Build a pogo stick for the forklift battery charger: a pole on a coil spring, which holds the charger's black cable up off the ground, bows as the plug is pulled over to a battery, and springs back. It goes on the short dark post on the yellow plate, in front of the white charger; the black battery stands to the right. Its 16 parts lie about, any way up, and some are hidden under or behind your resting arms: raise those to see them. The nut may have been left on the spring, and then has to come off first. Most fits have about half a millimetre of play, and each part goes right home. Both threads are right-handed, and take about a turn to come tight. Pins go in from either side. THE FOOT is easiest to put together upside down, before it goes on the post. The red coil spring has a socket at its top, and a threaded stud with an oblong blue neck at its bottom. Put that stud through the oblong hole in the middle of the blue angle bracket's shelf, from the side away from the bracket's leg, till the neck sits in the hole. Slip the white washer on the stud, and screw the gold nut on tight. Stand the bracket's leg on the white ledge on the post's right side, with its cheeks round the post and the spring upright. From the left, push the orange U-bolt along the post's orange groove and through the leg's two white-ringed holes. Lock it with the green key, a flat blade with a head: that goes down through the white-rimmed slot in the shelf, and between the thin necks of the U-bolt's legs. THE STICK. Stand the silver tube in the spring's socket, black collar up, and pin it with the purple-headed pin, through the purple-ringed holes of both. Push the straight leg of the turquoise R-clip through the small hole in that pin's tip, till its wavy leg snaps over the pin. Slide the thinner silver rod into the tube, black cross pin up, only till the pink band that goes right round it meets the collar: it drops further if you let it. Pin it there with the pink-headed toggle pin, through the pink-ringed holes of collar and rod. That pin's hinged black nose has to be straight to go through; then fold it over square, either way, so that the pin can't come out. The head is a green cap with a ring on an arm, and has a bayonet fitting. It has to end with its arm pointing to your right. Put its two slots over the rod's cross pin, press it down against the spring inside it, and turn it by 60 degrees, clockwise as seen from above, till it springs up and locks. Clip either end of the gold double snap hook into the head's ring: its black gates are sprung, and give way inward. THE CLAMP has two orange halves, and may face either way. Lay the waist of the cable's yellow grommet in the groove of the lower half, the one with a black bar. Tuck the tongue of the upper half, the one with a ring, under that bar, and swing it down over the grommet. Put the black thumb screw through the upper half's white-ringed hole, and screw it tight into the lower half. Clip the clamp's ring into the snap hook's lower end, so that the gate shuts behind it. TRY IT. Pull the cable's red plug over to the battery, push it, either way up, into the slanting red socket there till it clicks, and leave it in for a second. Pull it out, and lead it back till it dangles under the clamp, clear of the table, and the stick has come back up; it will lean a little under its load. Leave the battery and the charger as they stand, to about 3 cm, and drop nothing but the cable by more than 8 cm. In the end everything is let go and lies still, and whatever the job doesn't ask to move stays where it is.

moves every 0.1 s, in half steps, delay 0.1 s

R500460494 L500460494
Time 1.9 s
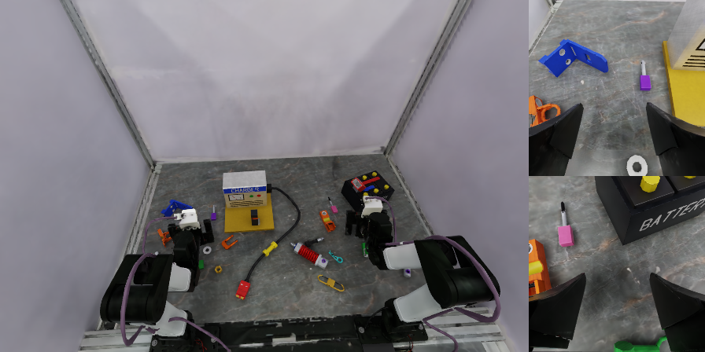C549 R592714376507544590600493496086 L433706369485523596599502515087

R500422485 L500422485
R497384474494500502500 L502388472489502499500
R492362471492498502500 L505376465479504498500
R487376456476498503500 L508412454457506496500
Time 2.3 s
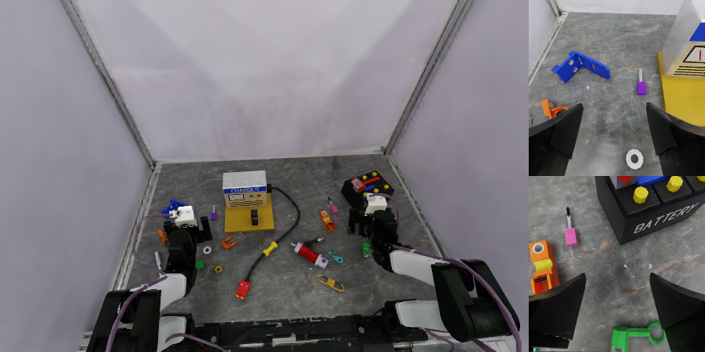C549 R592707373507544589600493496086 L433697367485521597599501515087

R482410430457496504500 L509464437436506496500
R478442417445494505500 L513508430427508494500
R476452411445494505500 L512516428429508493500
R481462418452496506500 L510508435444506493500
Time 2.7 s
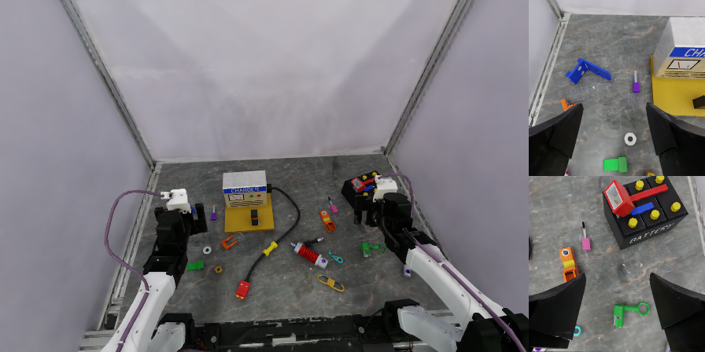C549 R590684369505551586600494498086 L434678362488537592599502513087

R481456418456496505500 L509488439452506493500
R482446422458496506500 L508474441457506494500
R484440430464498506500 L508466450463504494500
R483438434466498506500 L507466452463504494500
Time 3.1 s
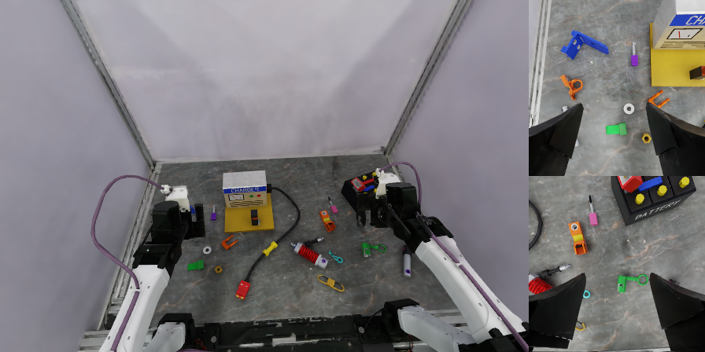C549 R587675360501567574600496502086 L435676355491557582600503509087

R484452436466498506500 L507472452465504494500
R484458438466498506500 L506474455467504495500
R486462446472498504500 L505474461474504495500
R490474457478498504500 L506480469482502497500
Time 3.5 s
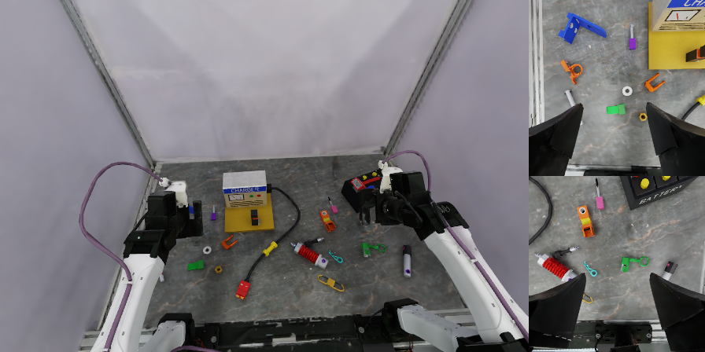C549 R585667354499575566600498503086 L436672350493568573600502507087

R493486469486500502500 L504480472482502497500
R496492480492500502500 L503476474484502496500
R497492488 L504470478486502496500
R497486497 L503468480489502497500
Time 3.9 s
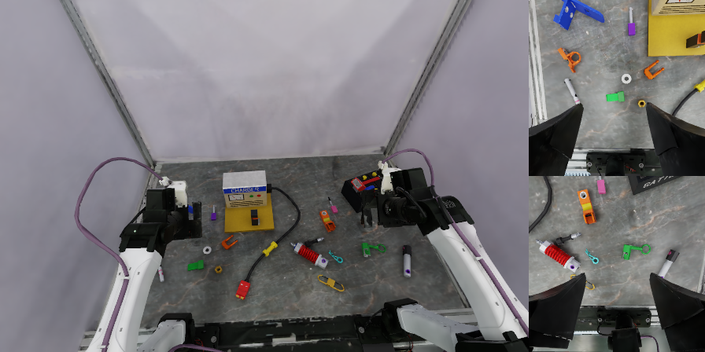C549 R585666349498581559600499504086 L436670346495576565600501506087

R496486499 L503472480489502497500
R496486501 L503474480489502497500
R496488501 L503474482489502497500
R498494501 L502476485491502498500
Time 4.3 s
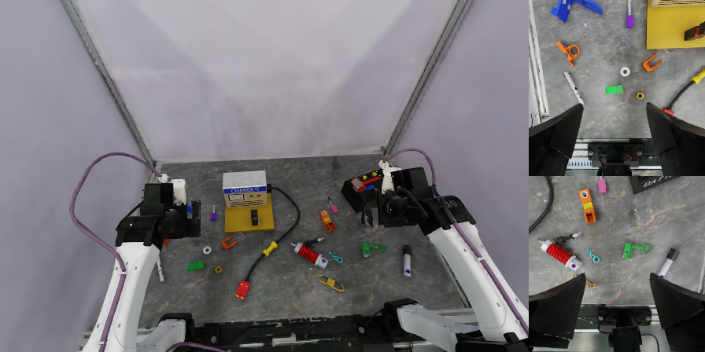C549 R584665348498581559600500504086 L437668344496579561600501505087

L501480489
L502484491
L501484496
L501482498
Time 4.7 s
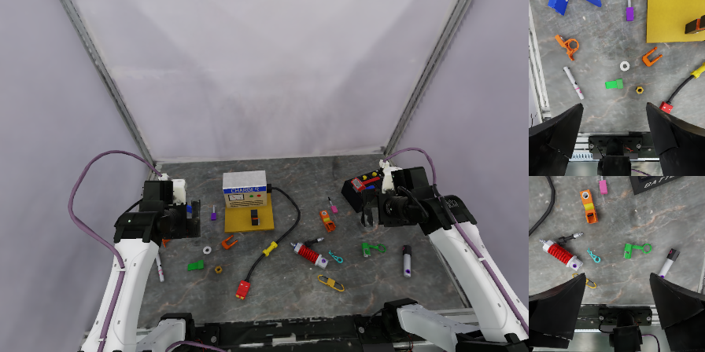C549 R584664348497581559600500504086 L437667342497582557600501505087

L500482500
L501484502
L501490502
L500496500
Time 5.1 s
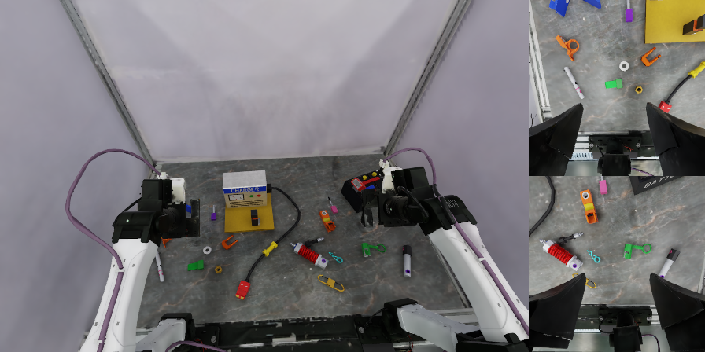C549 R584664348497581559600500504086 L437665342497581558600500505087

hold
hold
hold
R480518502493492496495 L483518521498506501488
R461534503488482493495 L470534540494510502488
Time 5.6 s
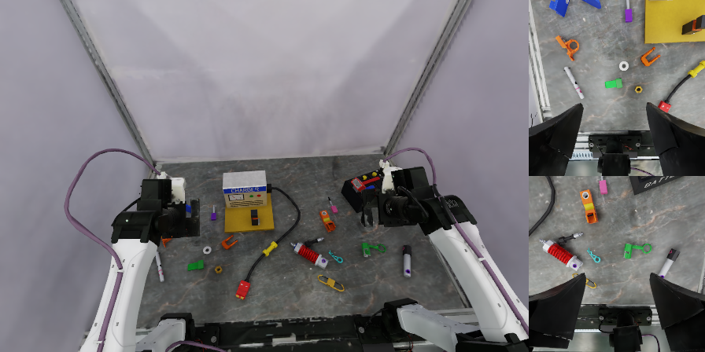C549 R584664348497581559600500504086 L437665342498582558600500504085

R445548503483476490500 L460548557492514502491
R445558503482476489495 L459554568492520502488
R449560502482476487495 L463554573497524503489
R453562503483478486500 L462550571499526502492
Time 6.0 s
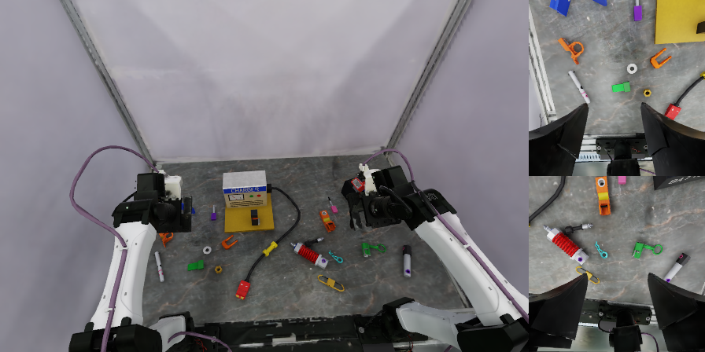C549 R574669349492585551598499518079 L430672349499586551600500502069

R453568503481476485495 L463548573499526502488
R452570501481476485495 L463546573499526502489
R452570501481474485500 L461542576501526504492
R452570501483472484495 L460538578503524503488
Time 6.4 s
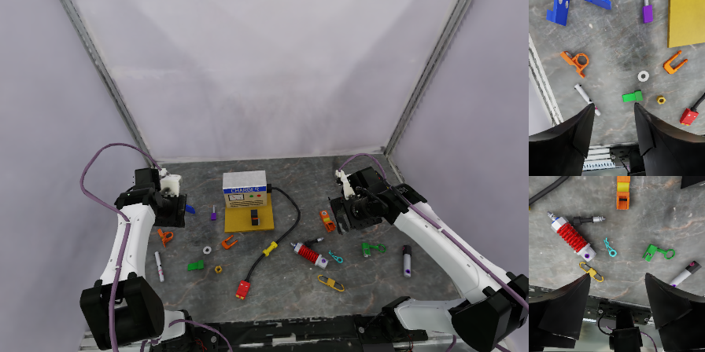C549 R565677349489590541595497531074 L424682357504589545600499492054

R451568502483472484495 L460540576501524504489
R451566502483470486500 L459540574501524504492
R449564502483470486495 L459542574499524504488
R447558503484468488495 L460544570499524502488
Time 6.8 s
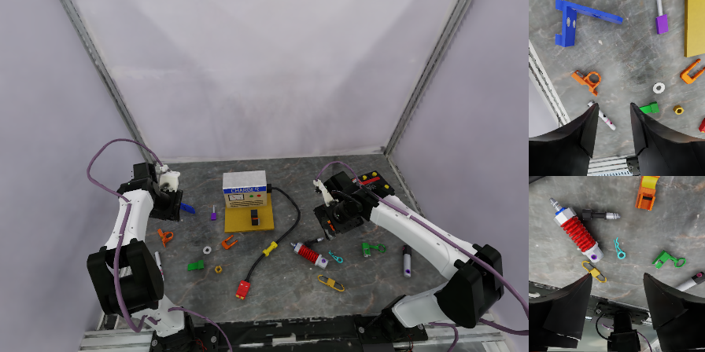C549 R557687349491595530590495543068 L417689368507591541599500483042

R443550506485468490500 L460542570499522502491
R440548507485468492495 L459546568497522503491
R439548505485468492495 L461548565496522501491
R442550502483468492500 L462548563494522502494
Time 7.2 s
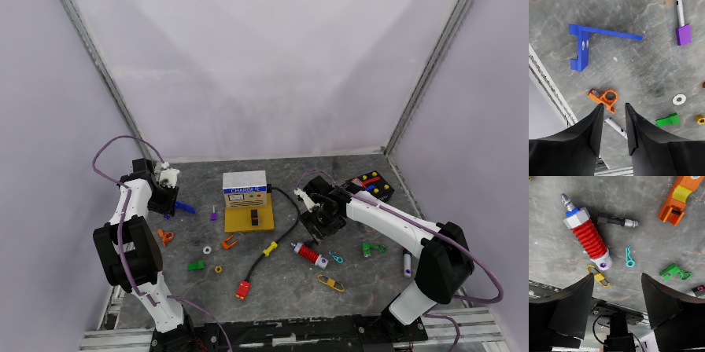C549 R548696350493598520583495556062 L409697378509592538597501475027

R442552500483466490500 L462550557492522500500
R446550499483466490500 L466550549490522501500
R451546497483468490500 L472546541489520499500
R467534493485474492500 L482538526489518497500
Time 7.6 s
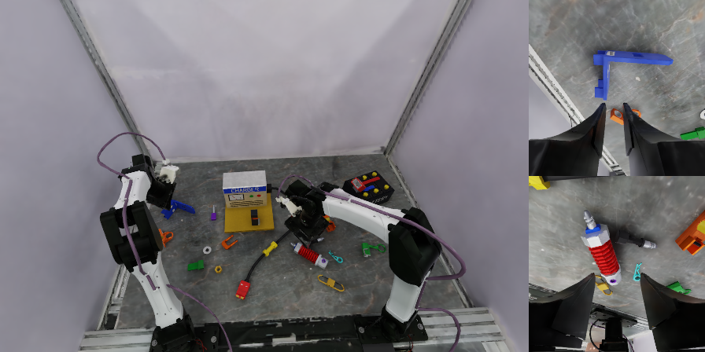C549 R538704351495599511574496567060 L402705389510593535594502467024

R474528491485478492500 L496522507491512496500
R482524489485480492500 L507510494493508496500
R484522488485480492500 L513502486494506495500
R489524484485482492500 L512500490497504497500
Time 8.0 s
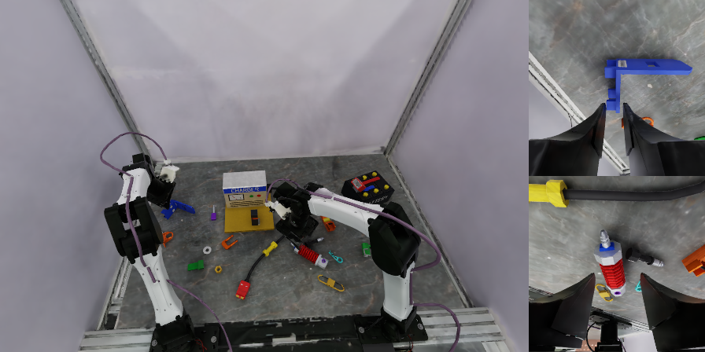C549 R531709352496600506567498574060 L399708393512594531593501462024

R495520483487484491500 L510500493
R497516484487486491500 L510500493
R498514486490486493500 L510500493
R498514486490486493500 L508500493
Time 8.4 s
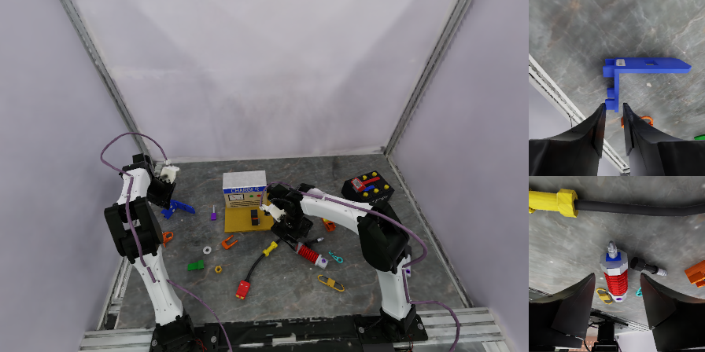C549 R528711352497600503563500577060 L399708392512594531592501461024

R499516484487486491500 L507500494
R501512483490488493500 L505500494
R506508484490490493500 L503500497
R511504482492492494500 L503500497
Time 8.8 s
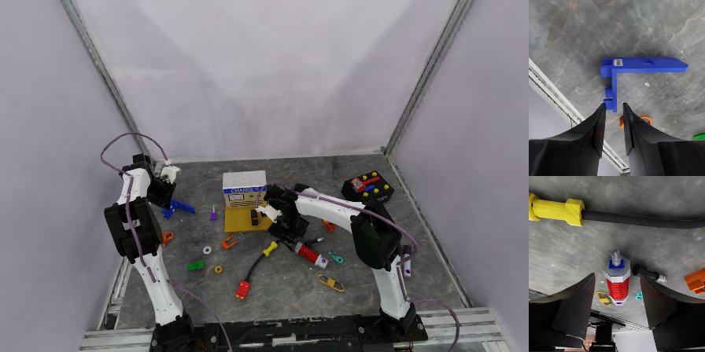C549 R526713353498600501561501580060 L400708392513594530592500461024

R512502484492494494500 L501500496
R512504484492494494500 L501500496
R512504484492494494500
R511504487494496495500 L502496499
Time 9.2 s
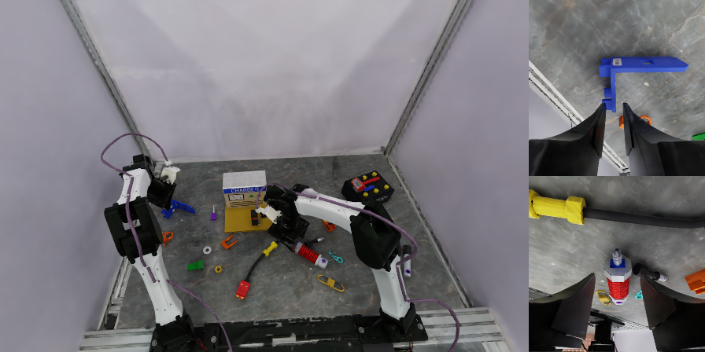C549 R527713352499600500560501580060 L400709391514595529592499461024

R507502490494496495500 L500494500
R504502493 L498494501
R503502495 L498494501
L499492502
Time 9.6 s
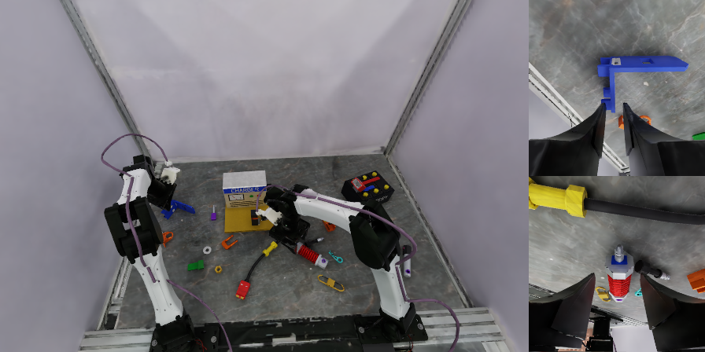C549 R528714350501600497558502581060 L400709391514595529592499461024

L499492502
R497498503 L499494502
R497498503 L499496502
hold
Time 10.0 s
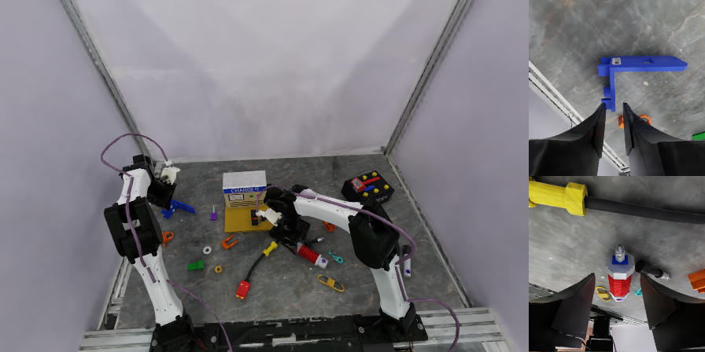C549 R528714350501600496558502581060 L400709391514595530592499461024

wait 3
R504510501503502503500 L499508504
R506518500 L499516504502500501500
R508524500506502505500 L498522507
R512522497505502503500 L498526507
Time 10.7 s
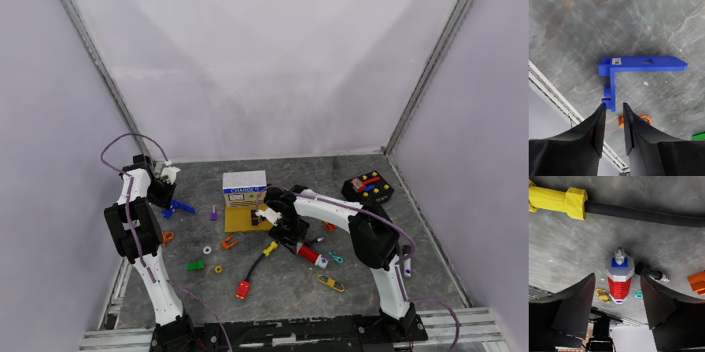C549 R528715351501600497558502581060 L400709391514595530592499461024

R510518499506502505500 L498524509
R505512503506502505500 L499526511
R504510505506502505500 L499530511
R506510505506502505500 L501532510
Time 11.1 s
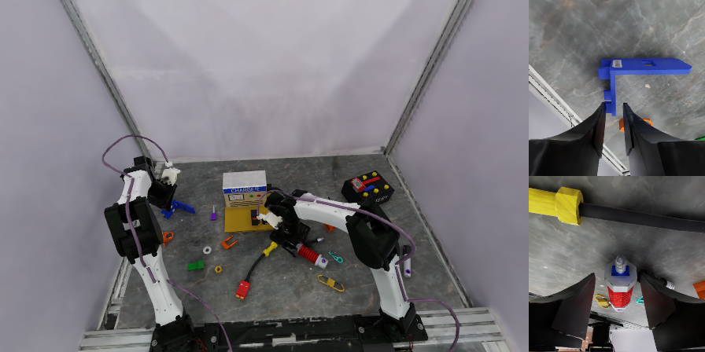C549 R528719350500600497558502581060 L400711392513594531592500461024

R507508502 L500530508
R508504500 L502528506
R506500500 L501526504
R507498502 L503526503
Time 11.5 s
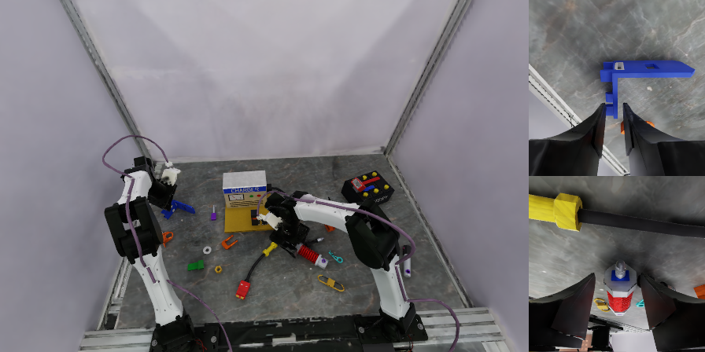C549 R528720350500600498558502581060 L400711392513594532592501461024

R509498502 L503526503
R508498500 L502524501
R508496500 L502522501
R504492501 L502522499
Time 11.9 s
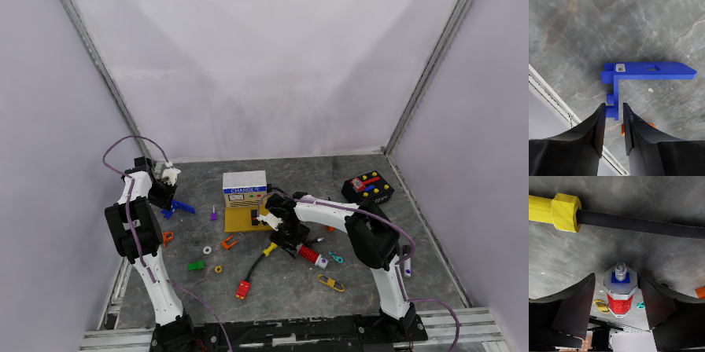C549 R529721350500600498558502581060 L400712393513594533592501461024

R499488504 L504520499
R499486504 L503514497
R499492504 L501506498
hold
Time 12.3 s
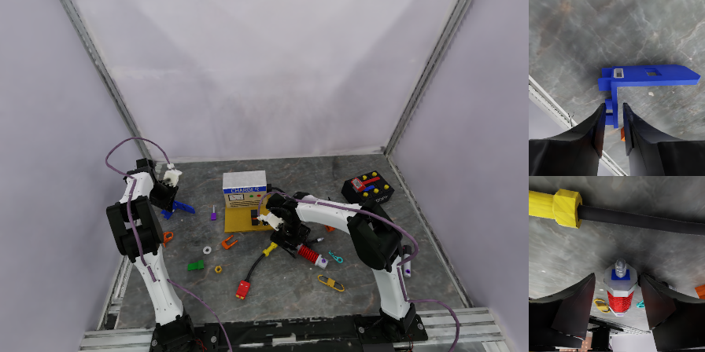C549 R528720350498600499558502581060 L400715393513594531592500460024

R502502501 L498498499
R504504499 L498498499
R504504499 L498498499
R502504499
R502504499
R502504499
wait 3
R502502499499500498460 L498498499502500499476
R502502499499500498460 L499498498502500499476
